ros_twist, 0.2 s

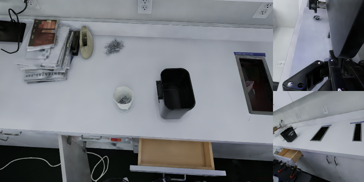R 232 251 -130, 40 -91 -5, -11 0 -99, 9. Camera 227 397 792, 45 0 -89, 1 -100 0

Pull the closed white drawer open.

twist: {linear: {x: 0.000, y: -0.002, z: 0.000}, angular: {x: 0.00, y: 0.00, z: 0.00}}
gripper: {position: 0.000}
